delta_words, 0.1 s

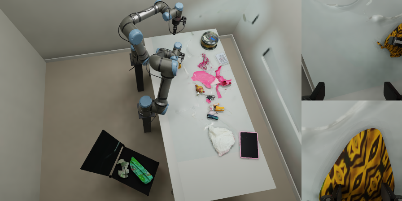R 256 1839 1229, 0 100 0, -32 0 -95, 60. L 240 1568 1430, -1 100 0, -11 0 -99, 88. Camera 1866, 0 92 39, 100 0 0

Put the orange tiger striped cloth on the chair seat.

R left 1 down 4 near 1 tipaway 0 close 1 L right 0
